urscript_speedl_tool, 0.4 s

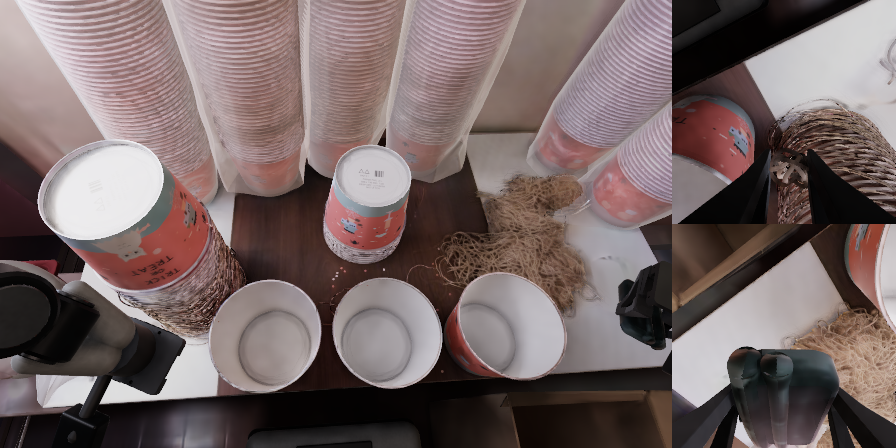R 457 505 122, 0 100 -1, -86 0 52, 54. L -221 534 69, -1 100 3, -94 -2 34, 22. Camera 693, 3 88 47, 100 -4 0

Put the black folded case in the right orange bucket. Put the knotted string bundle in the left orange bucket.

speedl(in_tool([0.069, 0.114, -0.033, -0.01, 0.22, 0.01]), a=5) # right
rq_move(132) # right
speedl(in_tool([-0.037, -0.082, -0.028, -0.01, 0.33, 0.13]), a=5) # left
rq_move(206) # left
